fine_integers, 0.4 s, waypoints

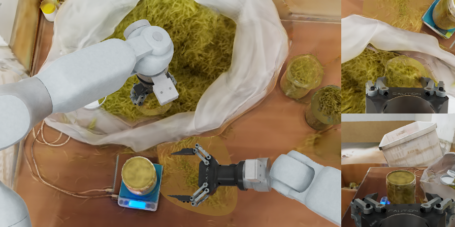R 318 -5 135, -2 92 -38, 100 2 0, 101. L 518 54 113, 0 0 -100, -55 83 0, 73. Camera 133 -27 1250, 29 3 -96, 10 -100 0
31763,-547,13546,-14781,-15038,-9862,10060,51752,5440,11320,-9092,30021,0,7273

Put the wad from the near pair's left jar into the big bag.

31813,-1045,18546,-14152,-14282,-10479,10064,52299,4992,7320,-8521,30293,-73,7158
